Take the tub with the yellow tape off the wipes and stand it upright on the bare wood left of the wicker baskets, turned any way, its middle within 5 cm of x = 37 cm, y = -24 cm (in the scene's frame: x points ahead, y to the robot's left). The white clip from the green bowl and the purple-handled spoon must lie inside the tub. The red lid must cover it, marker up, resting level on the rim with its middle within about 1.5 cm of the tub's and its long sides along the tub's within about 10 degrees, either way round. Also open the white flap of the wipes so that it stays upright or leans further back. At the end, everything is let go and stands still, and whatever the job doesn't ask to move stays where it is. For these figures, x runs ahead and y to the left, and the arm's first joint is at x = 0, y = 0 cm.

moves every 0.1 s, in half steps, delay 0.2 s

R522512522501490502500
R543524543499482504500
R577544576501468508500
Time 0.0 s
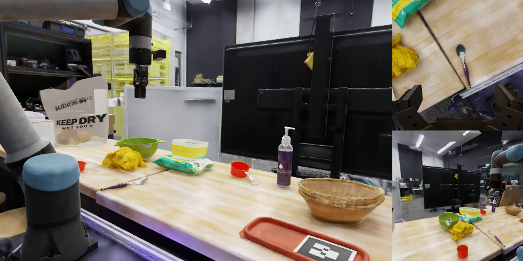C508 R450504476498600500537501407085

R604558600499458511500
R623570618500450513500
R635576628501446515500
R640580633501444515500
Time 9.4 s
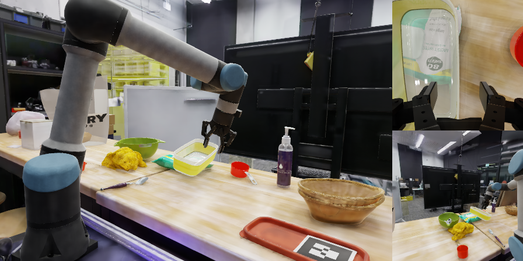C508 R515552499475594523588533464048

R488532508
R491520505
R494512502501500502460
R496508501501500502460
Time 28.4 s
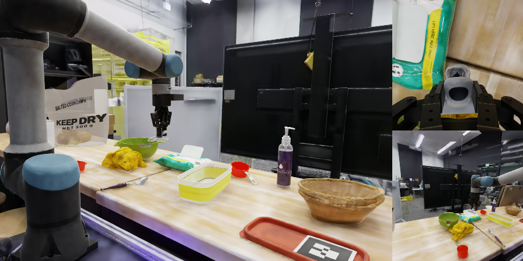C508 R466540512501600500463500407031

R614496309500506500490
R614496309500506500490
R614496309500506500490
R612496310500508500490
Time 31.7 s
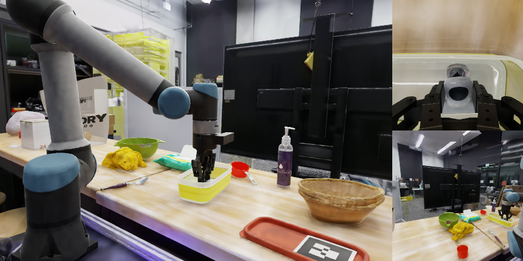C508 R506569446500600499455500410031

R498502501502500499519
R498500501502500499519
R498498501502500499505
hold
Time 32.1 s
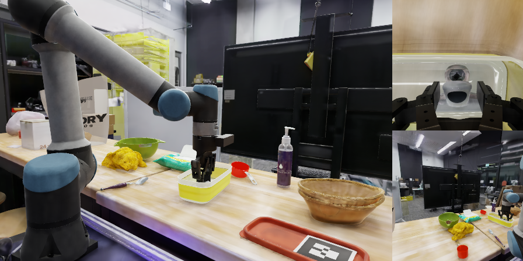C508 R506570446500600500455500410047

hold
hold
hold
hold
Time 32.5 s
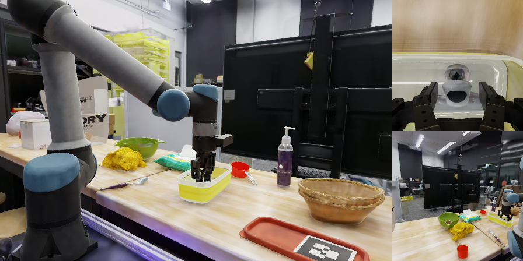C508 R505570446500600500455500410050

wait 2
R500470500
R502440499
R496404501
R490376503
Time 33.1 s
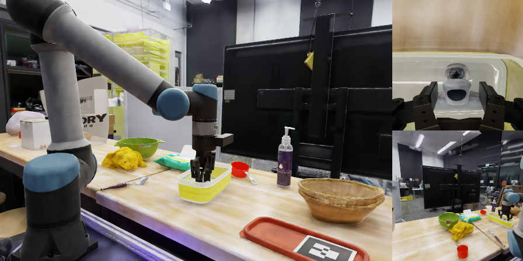C508 R505569446500600500455500410050

R448390515499482498500
R405410525499462498500
R363446537499444498494
R335474543500432500494
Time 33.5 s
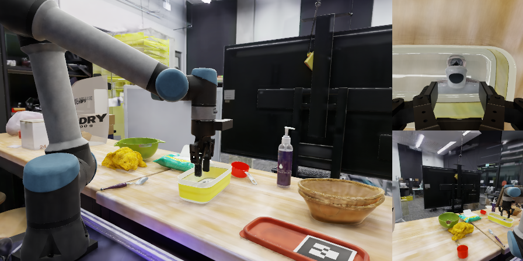C508 R503557447500600500457500410050

R315494546498424501492
R307506548498422501490
R301512548498420501492
R299516549500420500495
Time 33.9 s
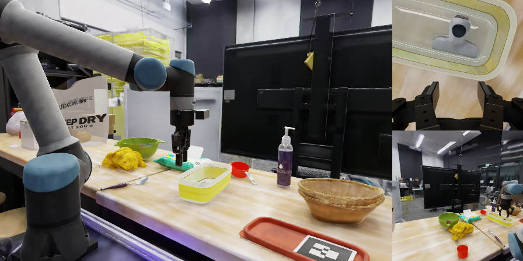C508 R485552452500600500482500402045

R299518549500420500493
R299520547500420500495
R316544543500416500495
R333568538500414500495
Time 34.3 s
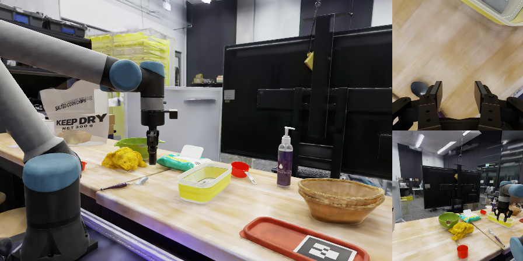C508 R461553458500600500515500401039

R380580527500424500500
R419586516500436500500
R454566509500458500500
R476546504500474500500
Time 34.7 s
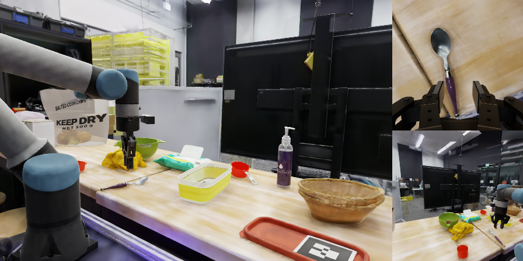C508 R442560463500600500547500412035

R488526502500486500500
R494514502500494500500
R496508501
R499506503
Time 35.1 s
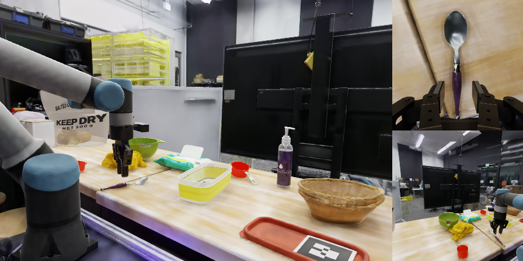C508 R438566463500600500559500419034

hold
hold
hold
hold
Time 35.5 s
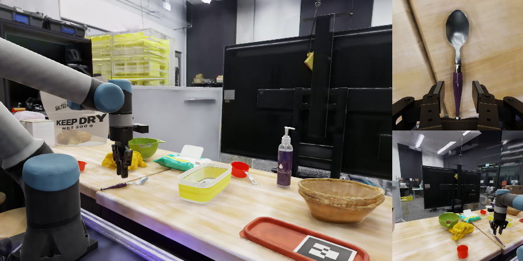C508 R437567464500600500559500420034

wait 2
R497514499
R497530497
R497540497
R497546497
R497540499
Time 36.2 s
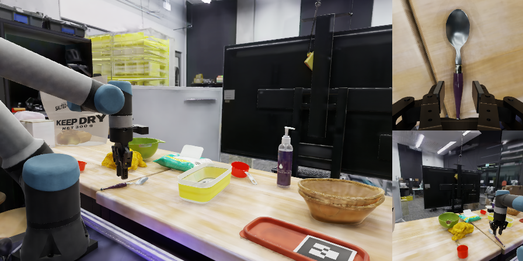C508 R437568464500600500559500419034

R497534499
R499524498
R500516500
R500510500498500501466
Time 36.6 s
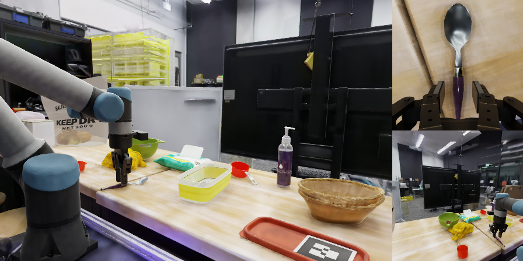C508 R437573463500600500559500419034

R500506500498500501466
R500504500500500500466
hold
R500500500500500500474
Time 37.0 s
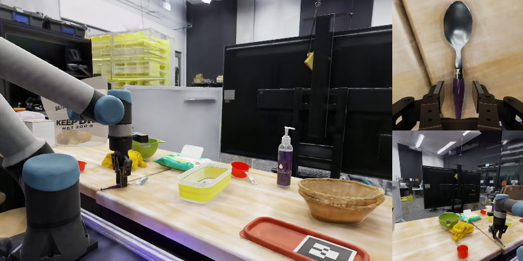C508 R437575463500600500559500419030

R500500500500500500485
R499500498500500500485
R499466498500500500485
R500430500
R506388498
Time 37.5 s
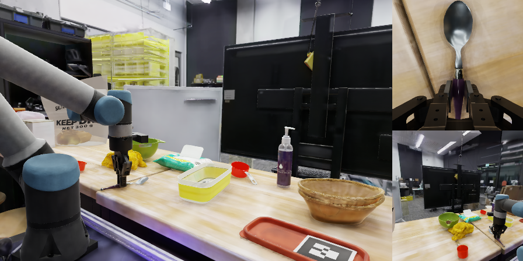C508 R437575463500600500559500419015

R513356500
R549352496497498503490
R584356492496496506490
R633392488491494511490
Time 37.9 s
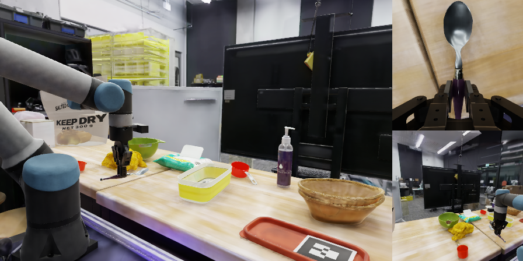C508 R437564463500600500559500419015

R671426484490492514490
R700456481489490516490
R716478478487490517490
R726488476487488517490
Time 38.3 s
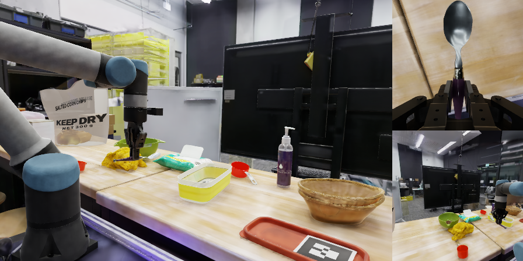C508 R451550462496600497561500421015

R730496475487488517490
R728498476487488517490
R726500476487488517490
R695500478488490514490
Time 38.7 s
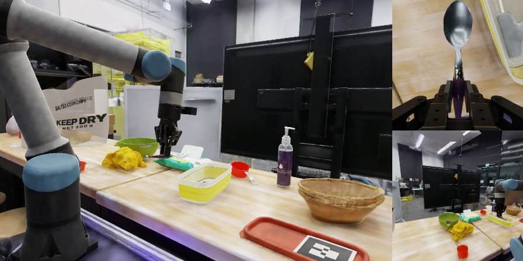C508 R477548460489599491565500424015

R663502482489492512490
R611500487492496509490
R571500492496498506490
R539498496
